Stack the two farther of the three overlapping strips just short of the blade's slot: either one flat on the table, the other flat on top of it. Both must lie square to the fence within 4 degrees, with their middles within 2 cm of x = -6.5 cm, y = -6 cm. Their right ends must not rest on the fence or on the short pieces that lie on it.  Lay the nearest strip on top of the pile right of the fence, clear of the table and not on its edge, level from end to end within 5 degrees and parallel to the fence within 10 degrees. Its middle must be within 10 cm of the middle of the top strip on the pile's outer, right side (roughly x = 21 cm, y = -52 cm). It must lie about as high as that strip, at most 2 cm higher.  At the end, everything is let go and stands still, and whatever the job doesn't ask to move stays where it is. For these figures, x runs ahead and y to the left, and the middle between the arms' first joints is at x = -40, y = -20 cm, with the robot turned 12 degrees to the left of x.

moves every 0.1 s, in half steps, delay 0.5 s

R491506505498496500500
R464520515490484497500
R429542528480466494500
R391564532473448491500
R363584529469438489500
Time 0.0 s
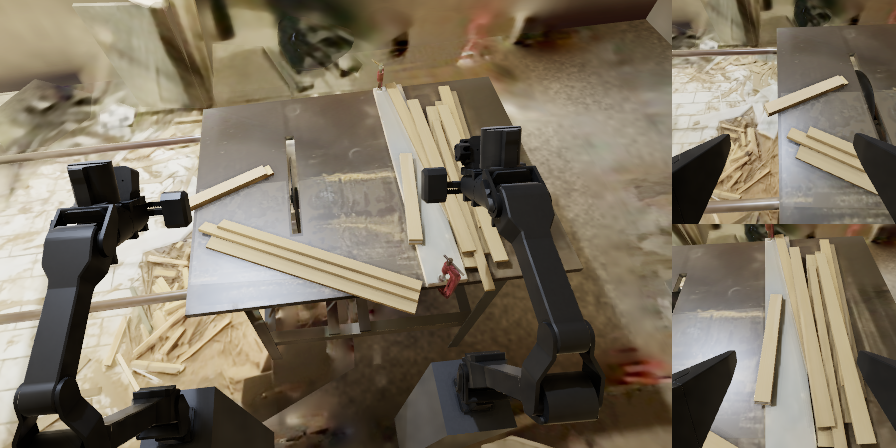C557 R551658384490566574600507507087 L406659364495563578600502505087

R342600515467430489500
R332612496465426491500
R331622476465424493500
R339622459467426493500
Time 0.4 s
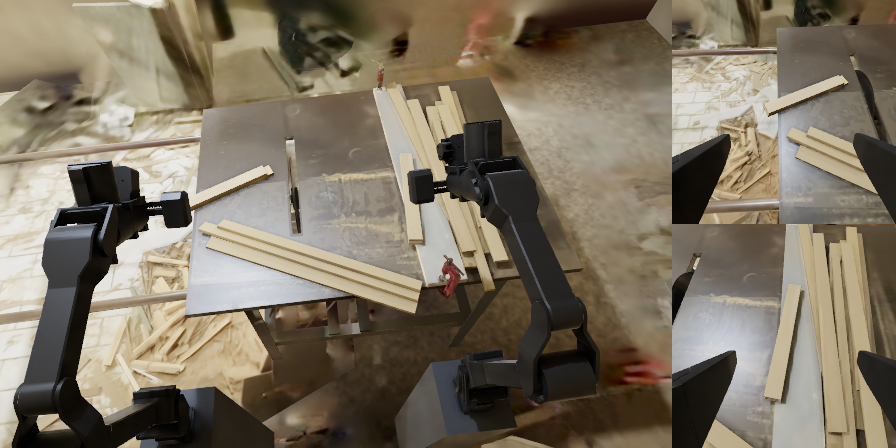C557 R541665387481573565597506522087 L406659364495563578600502505087

R359612445468434495500
R385598441474446496500
R416578448480460498500
R451546467488476499500
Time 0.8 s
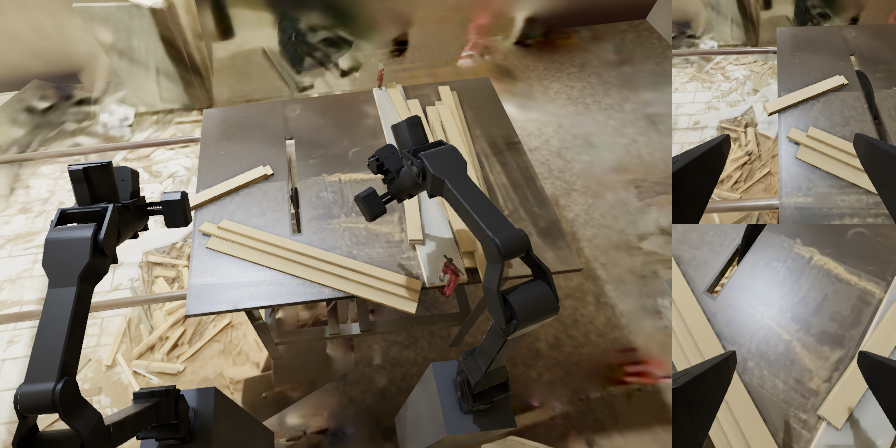C557 R510686387462587531576511563087 L406659364495563578600502505087

R483516488494490499500
hold
hold
hold
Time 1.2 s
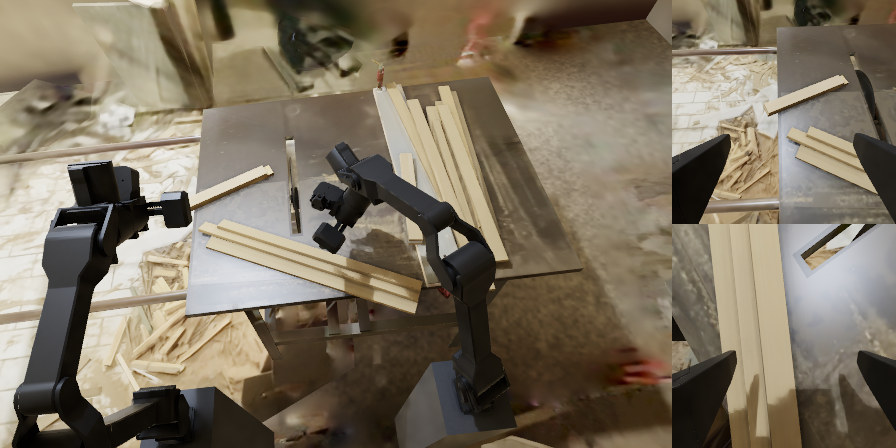C557 R484707374459591494544525586087 L406659364495563578600502505087

hold
hold
hold
hold
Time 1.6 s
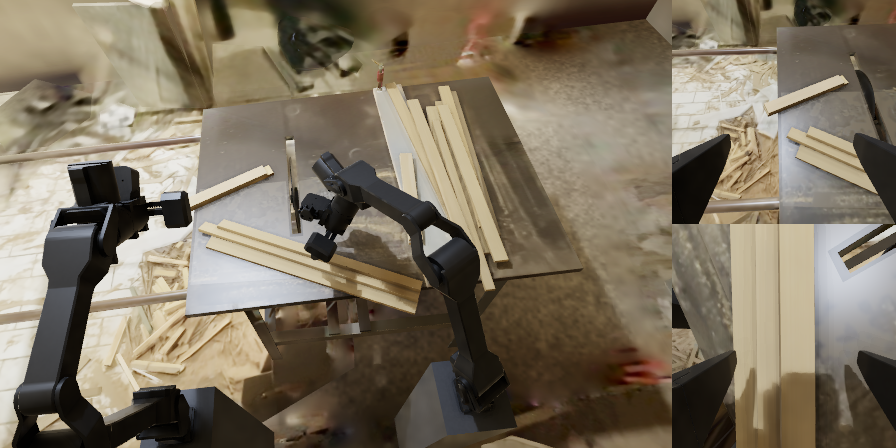C557 R480711371461591487537529588087 L406659364495563578600502505087

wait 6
R498514498500500502460
R498524496498500502460
R498528496496500502473
R498526496496500502495
R499528494496500502510
R501524494
R498520498
R500518498
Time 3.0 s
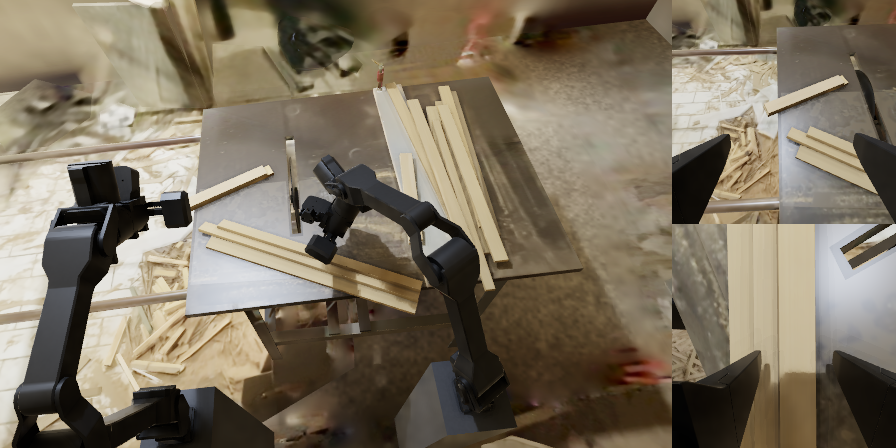C557 R480714371459590486537530588035 L406659364495563578600502505087

R500514500
R502512502
R500506500500500500477
R500504500500500500477
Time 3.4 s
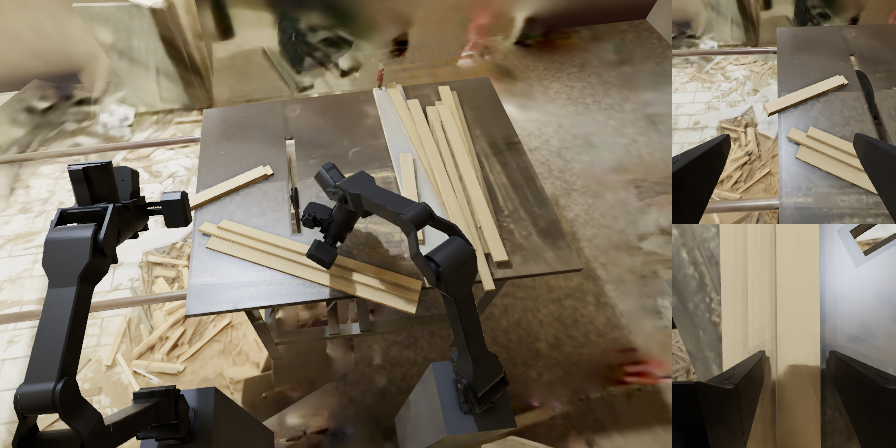C557 R480718370459590485537532587045 L406659364495563578600502505087

R502504500500500498488
R502502500498500498492
R502504498498500498492
R502504500500502500492
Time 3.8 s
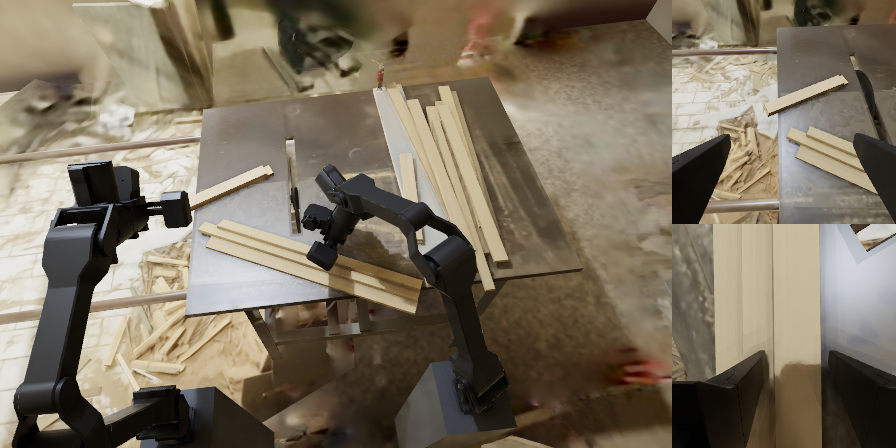C557 R480720370458589485537532587034 L406659364495563578600502505087

R504492502502502498490
R504480502504500496490
R502478504
R495474508508500499490
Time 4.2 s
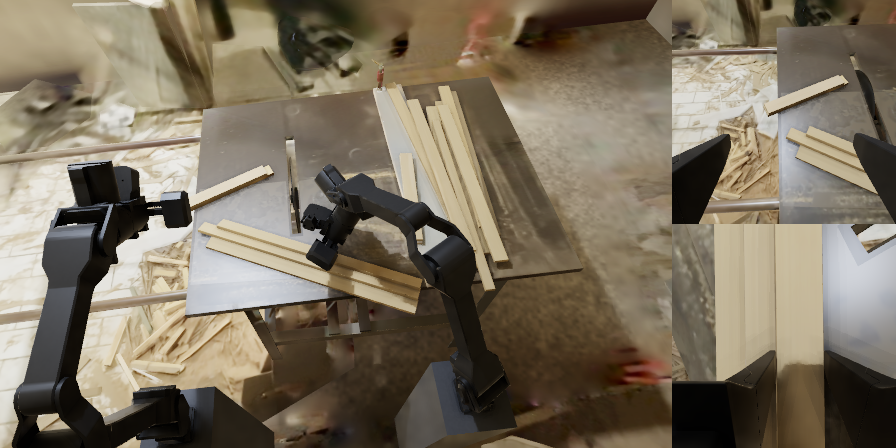C557 R480720370458589485536532587031 L406659364495563578600502505087

R491470511510500499490
R489466511512500497490
R491472509508500499490
R491472509510500499490
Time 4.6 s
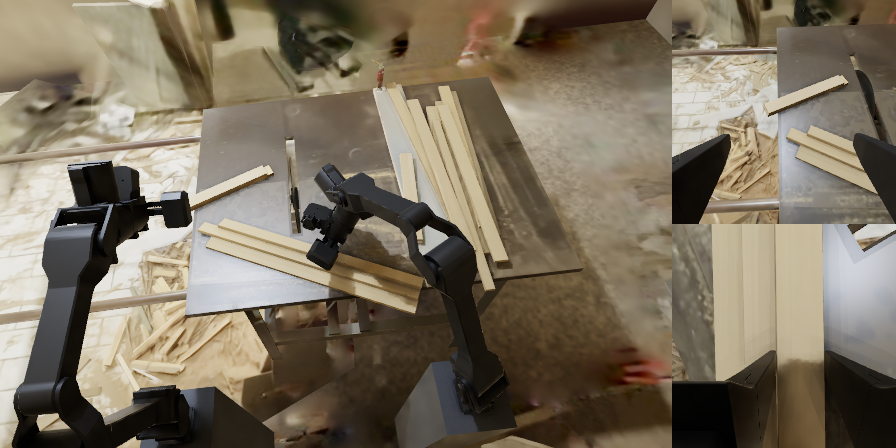C557 R481719371460591486537530588030 L406659364495563578600502505087

R489472509510500497490
R493480505508500499490
R496488502
hold
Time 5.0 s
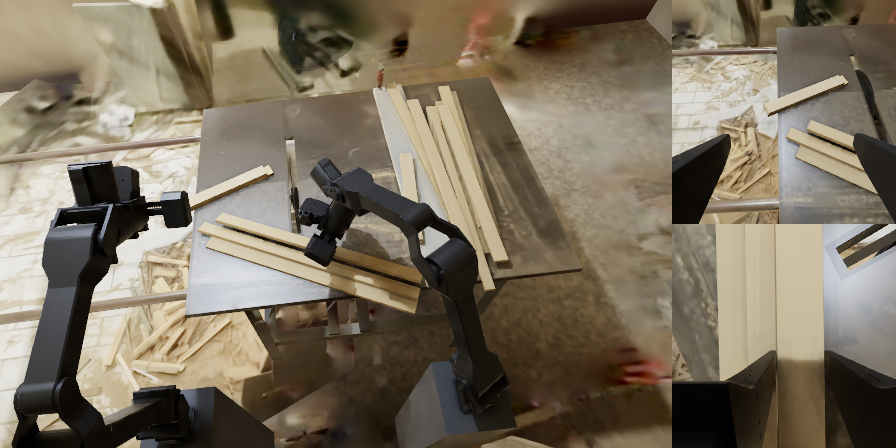C557 R480715372462592492538524590030 L406659364495563578600502505087

R498496502
R498496502
R498496500
R500496500
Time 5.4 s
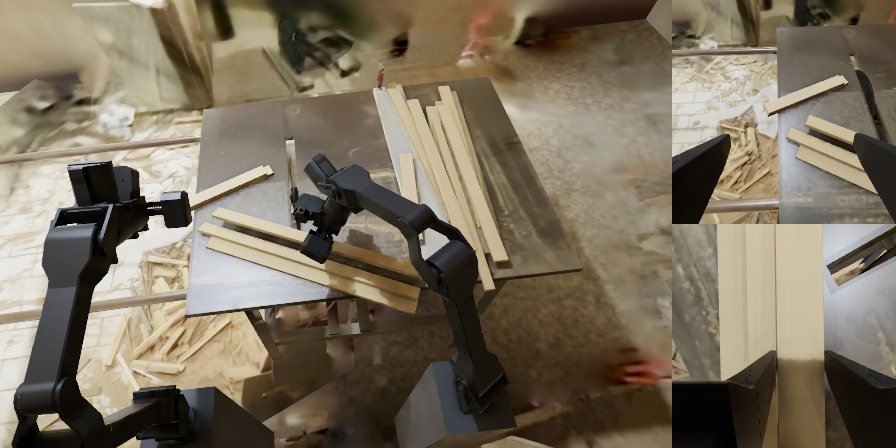C557 R479712374464593496538518591030 L406659364495563578600502505087

hold
hold
hold
hold
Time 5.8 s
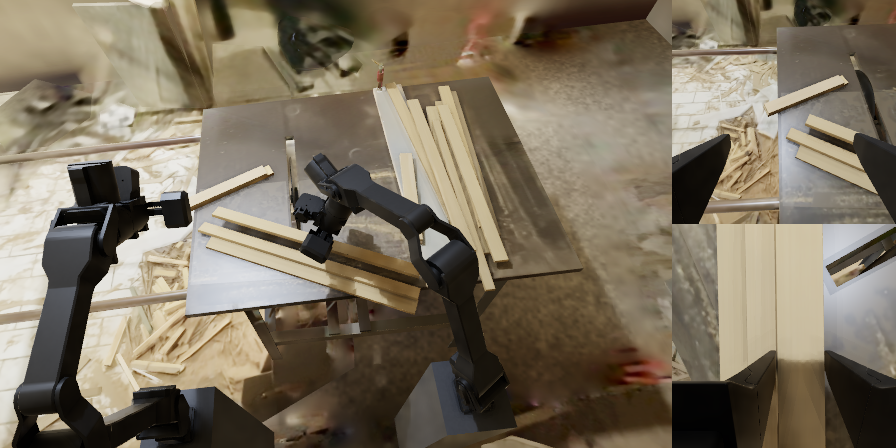C557 R478711374464593497538518591030 L406659364495563578600502505087

hold
R508498517502502498490
R536490562506508497490
R577476618514518495490
R624468658521526492490
R657464667523528490490
R680462655521528488490
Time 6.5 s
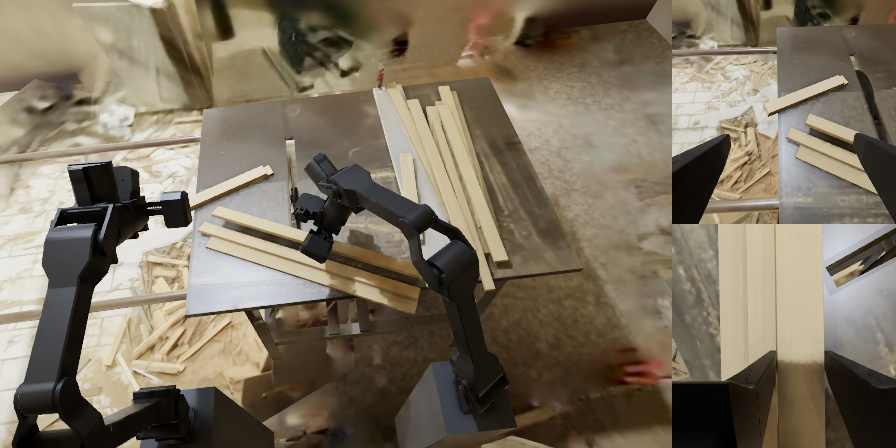C557 R478711374463593497538518591030 L406659364495563578600502505087

R681468625517528486490
R654474589513522487490
R600486551509514493490
R540494520504504496490
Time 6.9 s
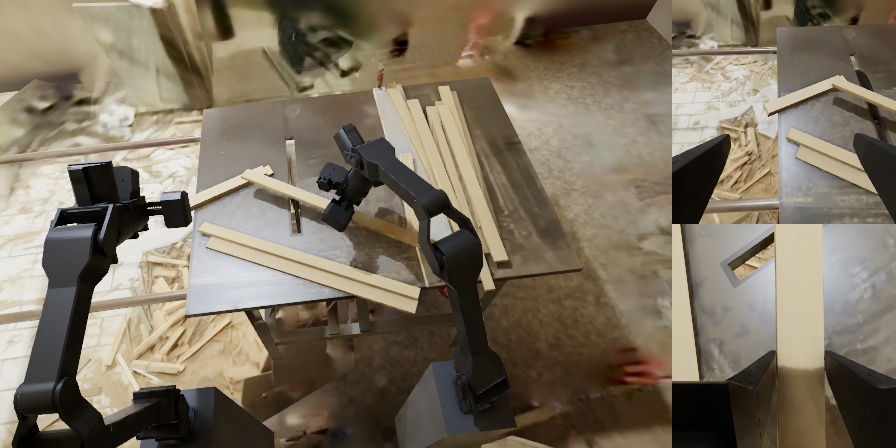C557 R500706402468594514552505585030 L406659364495563578600502505087

R506498503
hold
hold
hold
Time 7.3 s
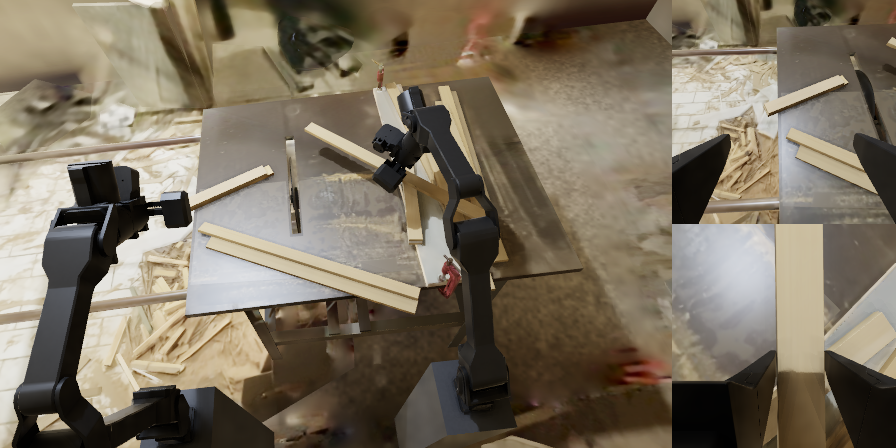C557 R528702421478594526564494577030 L406659364495563578600502505087

hold
L504502502498502502500
L511508509494510503500
L525514516489520509500
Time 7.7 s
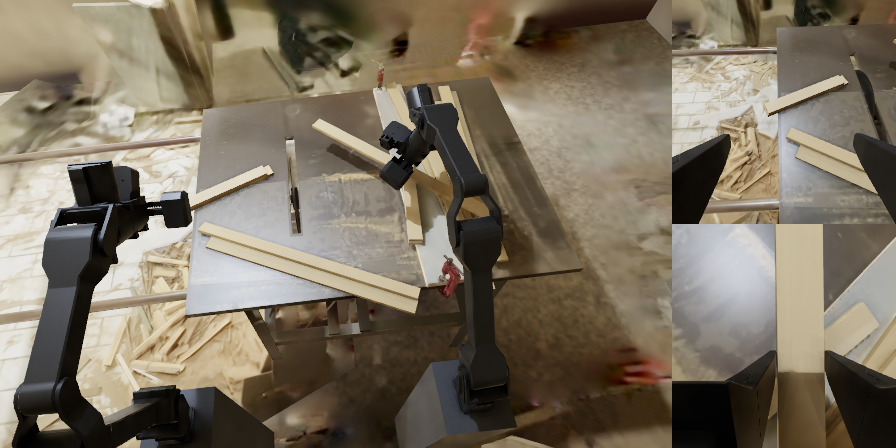C557 R530702422479594527564493576030 L406659364495563578600502505087

L534524525483530514500
L548532529478538518500
L559540534474548520500
L569548535474556520500
L577556533472564520500
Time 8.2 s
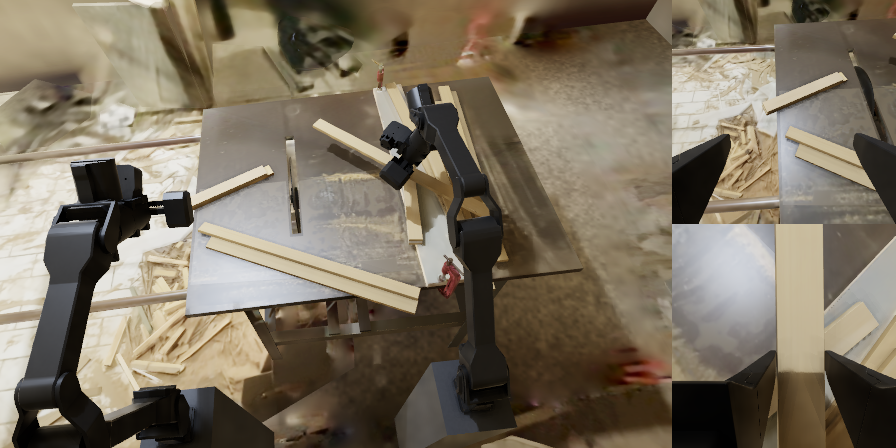C557 R531702422479594527564493576030 L407660365497565576600503501087

L586562530472568520500
L592568523470572519500
L597572517472576518500
L598576509473578514500
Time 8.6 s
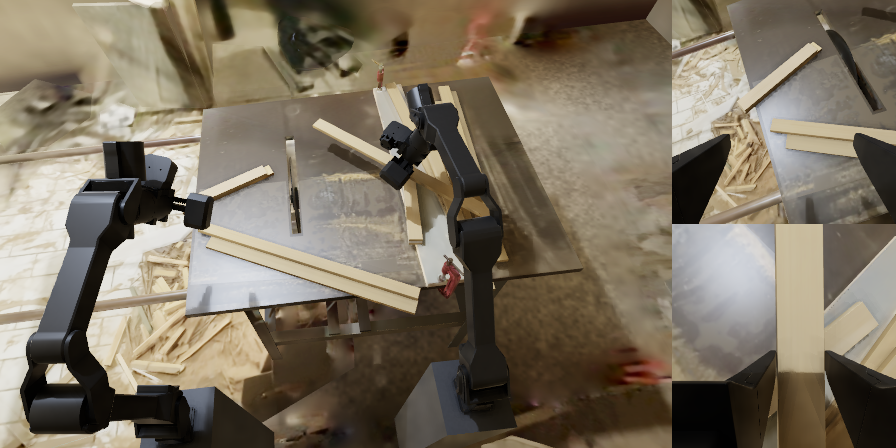C557 R531702422479594527564493576030 L416667371510577564595512471087

L597578499475578510500
L595578491475576506500
L590576486478572502500
L582574480478566500500
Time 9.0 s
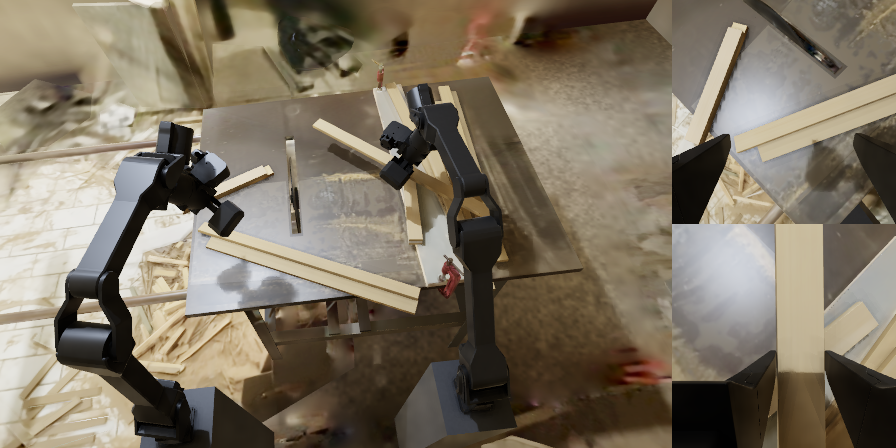C557 R531702422479594527564493576030 L431679376525589538568512428087

L575570473480562498500
L565562472482554494500
L555552475485546493500
L544542478488536495500
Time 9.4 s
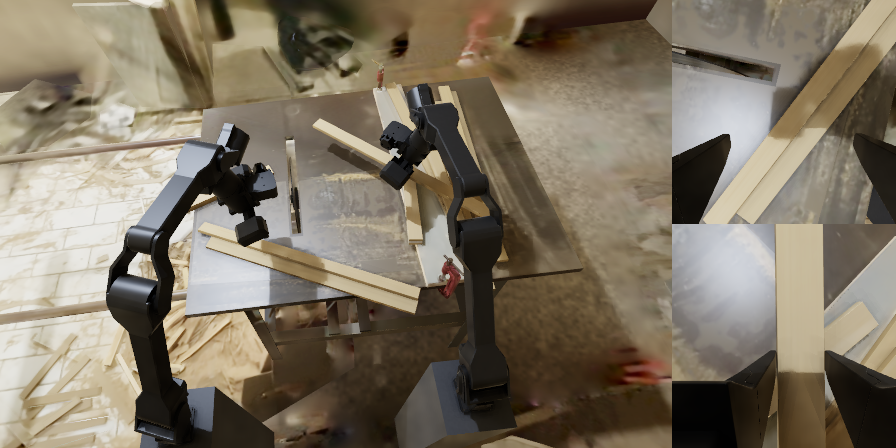C557 R531702422479594527564493576030 L449694377532595505521498402087

L532530481492526497500
L517518488496516498500
L506506497498506498500
hold
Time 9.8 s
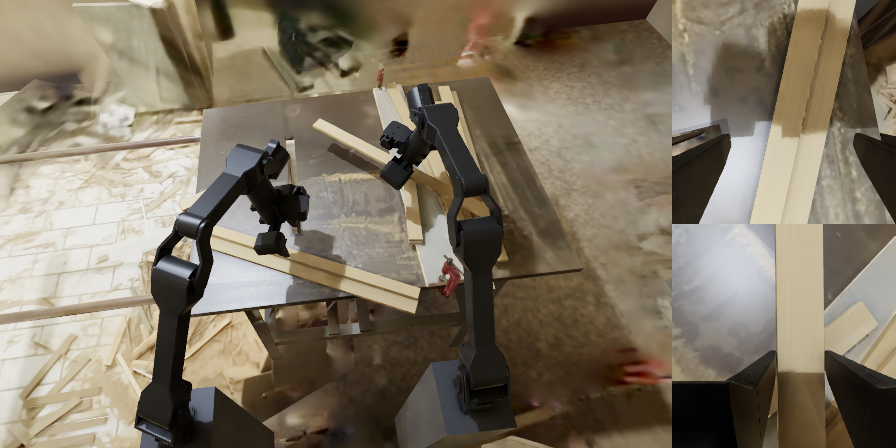C557 R531702422479594527564493576030 L463708373532592478480484403087

hold
hold
hold
hold
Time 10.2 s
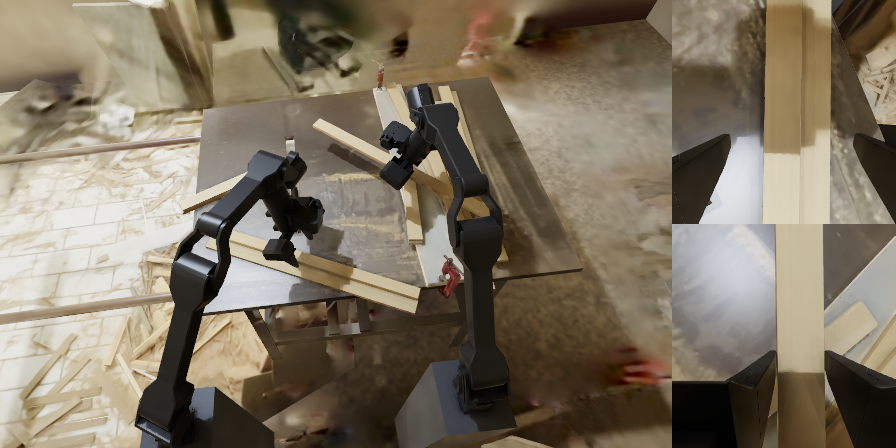C557 R531702422479594527564493576030 L469713370530590469464480409087

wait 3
L500512500498500502460
L500522500494500501460
L498524500494500503475
L498524502494500503500
L498526502494500501509
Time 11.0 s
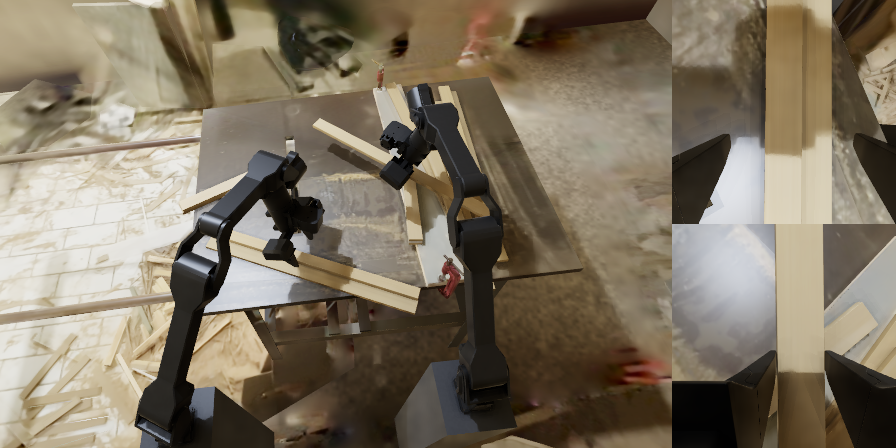C557 R531701422479594527564492576030 L469714371530590469464480409087

L500522500
L500518498
L500514498
L500512498
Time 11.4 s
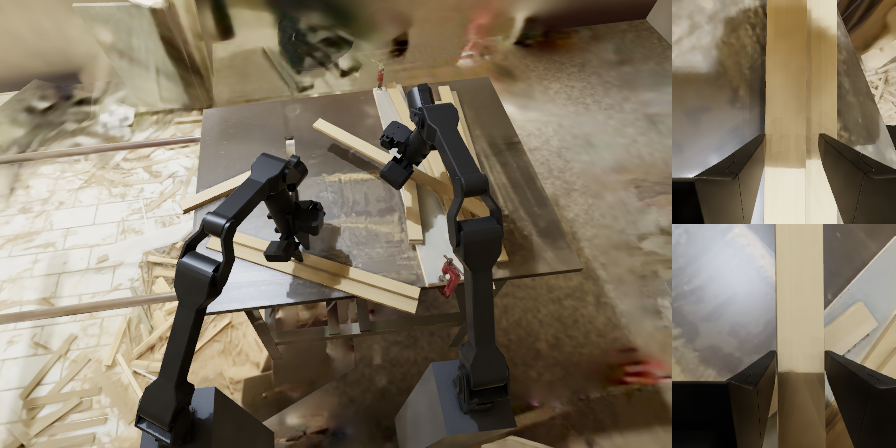C557 R531701422479594527564492576030 L469717371529589466465477409043

L498510498
L500508498498502502477
L498506498498500502477
L498504498498500502489
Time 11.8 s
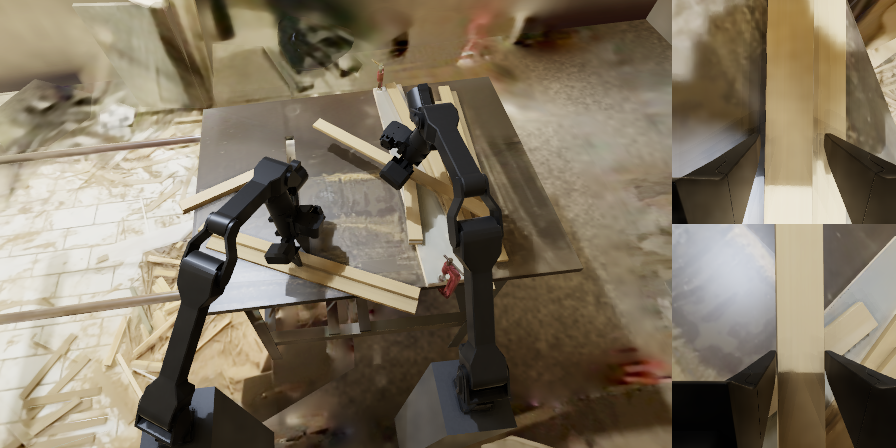C557 R531701422479594527564492576030 L468721370529588463465474410045

L498506498498500502493
L498502498500500500493
L500504500500500500493
L498492502500500500490
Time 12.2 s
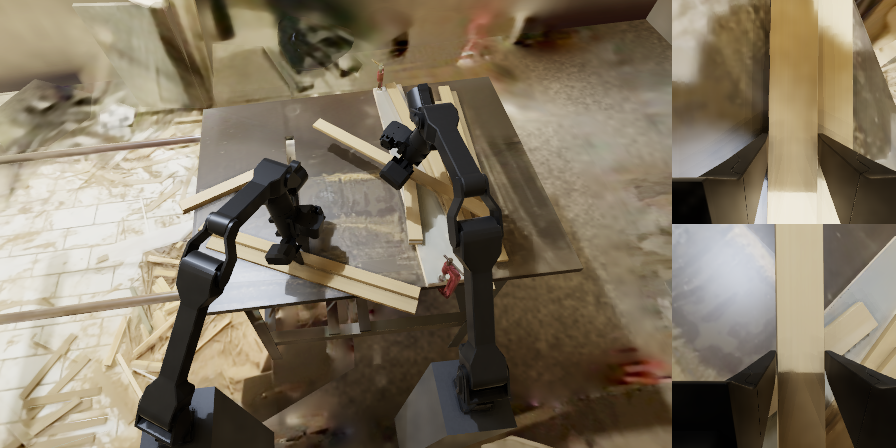C557 R531701422479594527564492576030 L468722371529589464465475410032

L500478504504500500490
L501474506506500499490
L497470508513500495490
L493468505515500493504
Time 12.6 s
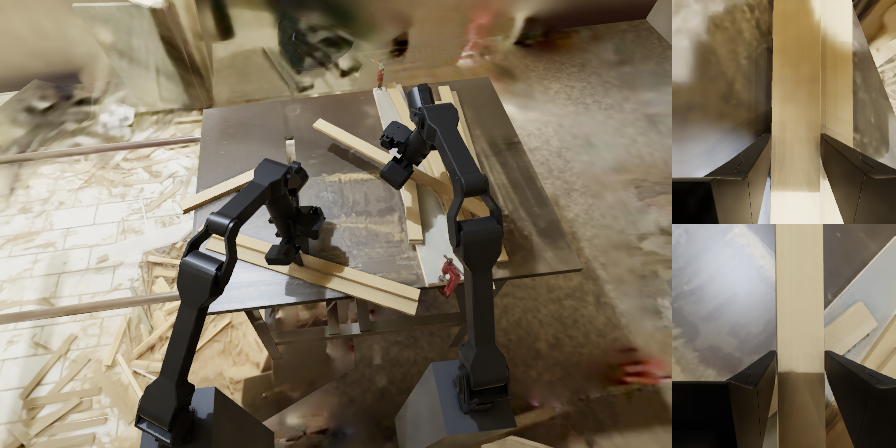C557 R531701422479594527564492576030 L468722370529588463465474410030

L492472503515500493500
L492478503515500493490
L494480503513500495490
L496484504508500497490
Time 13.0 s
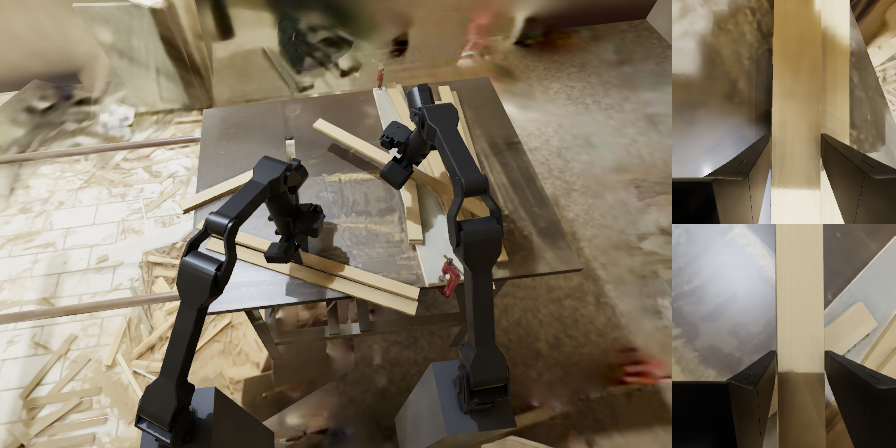C557 R531701422479594527564492576030 L468719371528589465465476410030

L498492502504500498504
hold
L502496500
L502496500500500498490
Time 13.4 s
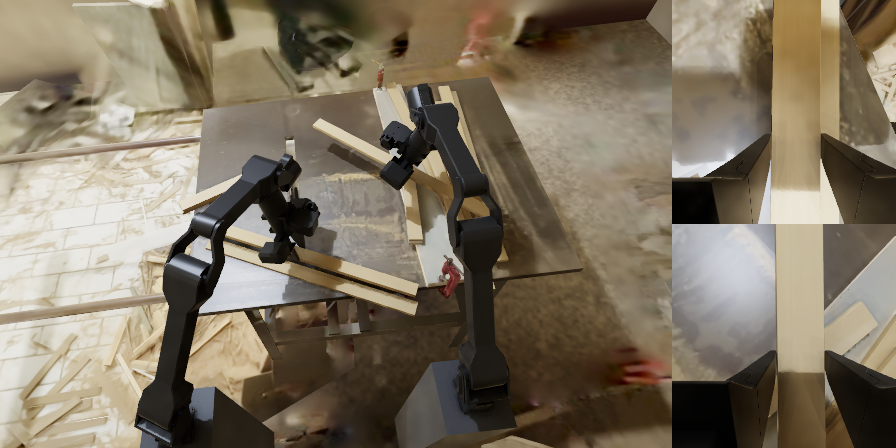C557 R531701422479594527564493576030 L466715372532591474464487408030

L500496500
L502496502
L500496502502500500504
hold
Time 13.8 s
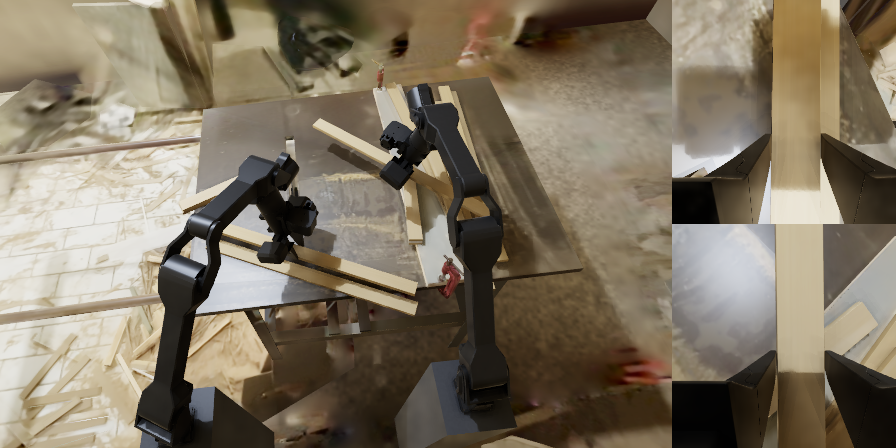C557 R531701422479594527564493576030 L466714371532591475464488408030

hold
L502500500500500500490
hold
hold
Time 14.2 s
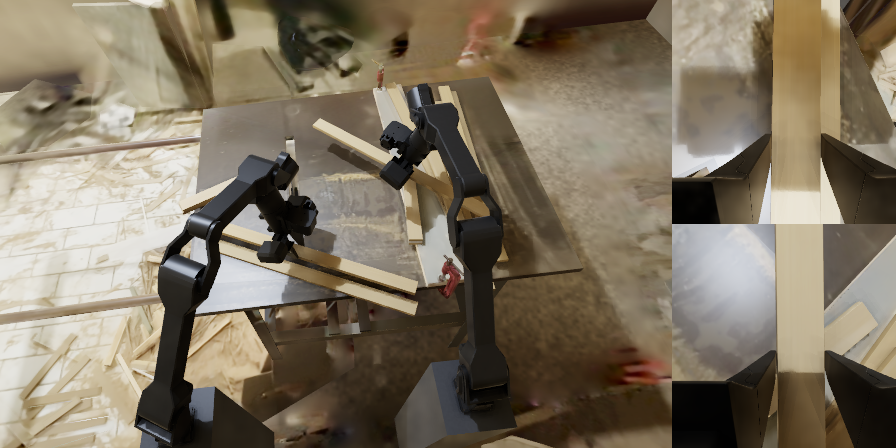C557 R531701422479594527564493576030 L466714372533591476464488408030

L500500500500500500504
hold
L500502500500500500490
hold
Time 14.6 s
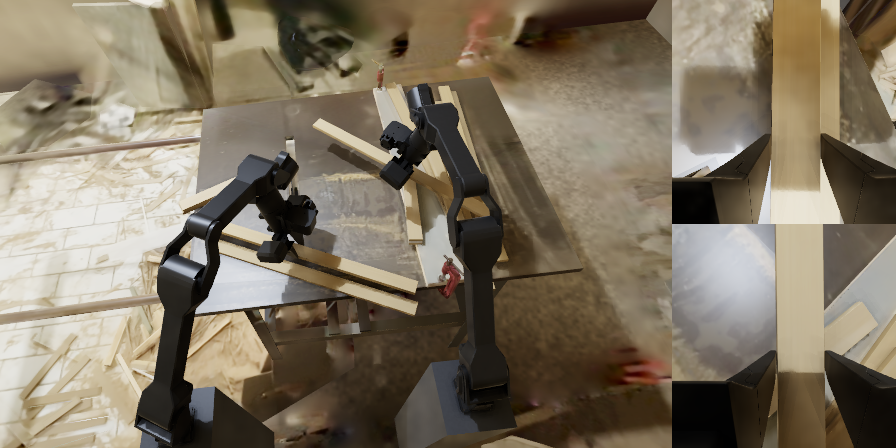C557 R531701422479594527564492576030 L466713372533591476464489408030

hold
L500500498498500500504
hold
L485496513502492500490
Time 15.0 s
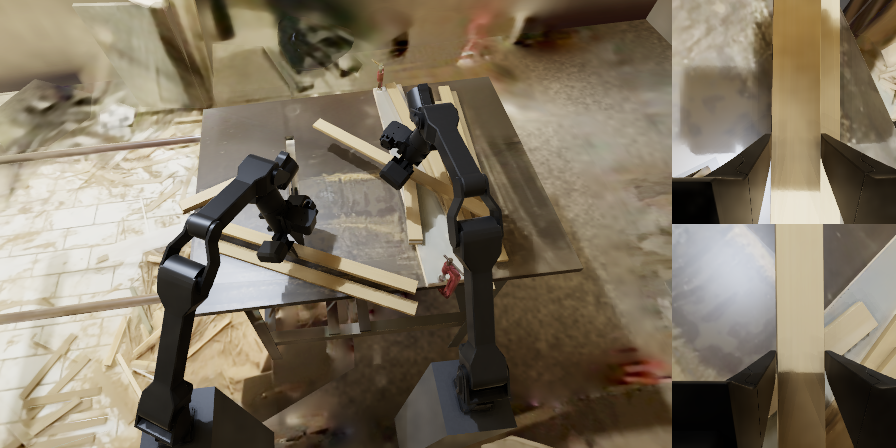C557 R531701422479594527564492576030 L466713372533591476464489408030

L446486545508472501490
L390468580516448503490
L338450603524426504504
L302440600524412504500
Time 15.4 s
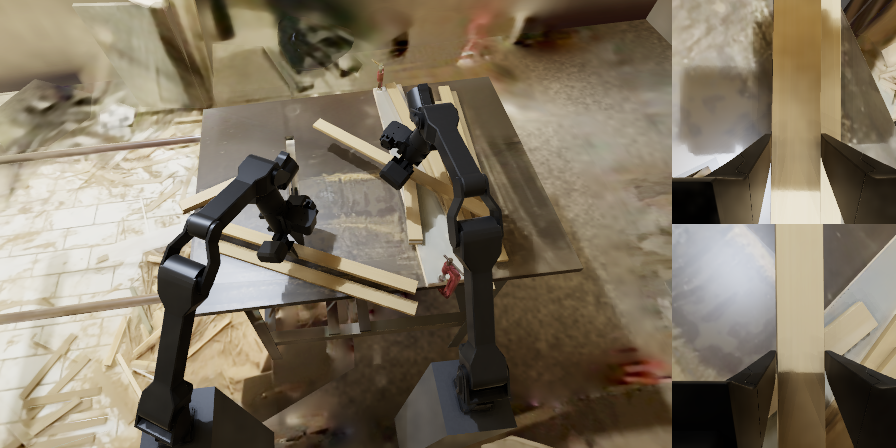C557 R531701422479594527564492576030 L466714372533591476464489408030

L285432584526410504500
L292436559524416504490
L328446532520432502490
L392466514512456501490
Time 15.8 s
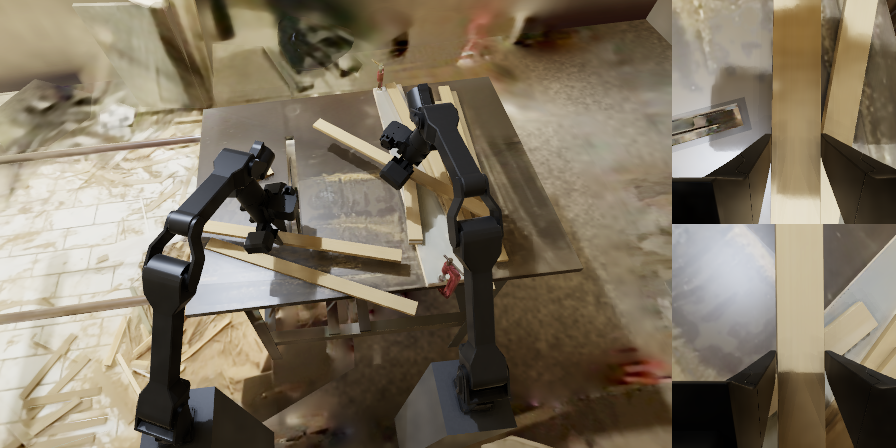C557 R531701422479594527564492576030 L452710381535593491487495401030

L457484504506482501504
L494496501
hold
L502498500500500500490
